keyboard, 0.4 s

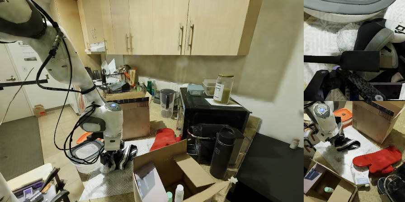R -214 548 510, -14 99 9, 52 0 85, 76. Camera 611, 0 36 93, 100 0 0

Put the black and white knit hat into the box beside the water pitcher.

> x53
